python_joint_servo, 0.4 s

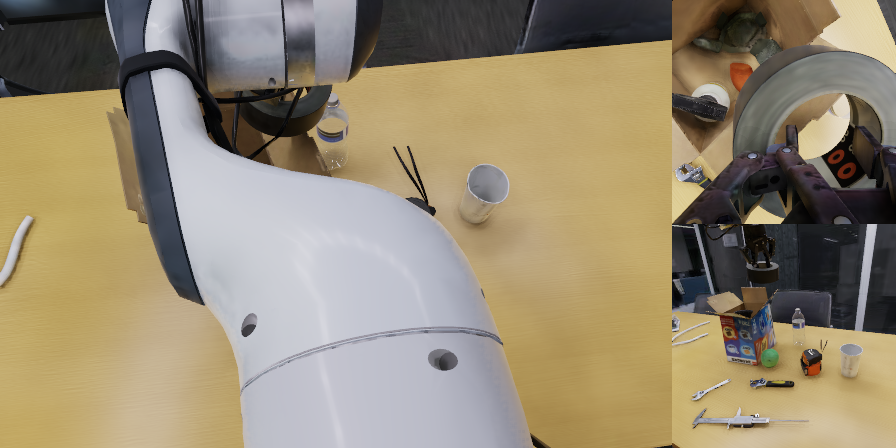R joints 63 36 -61 -76 34 114 121, 717 265 406, 31 11 -94, 85 -46 23, 47. Camera 259 229 866, 46 -3 -89, -7 -100 0
arm.servo_j([1.104, 0.629, -1.059, -1.333, 0.596, 1.988, 2.105])
arm.gripper.move(0.047)

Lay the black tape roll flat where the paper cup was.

arm.servo_j([1.077, 0.464, -1.037, -1.503, 0.522, 1.990, 1.730])
arm.gripper.move(0.063)
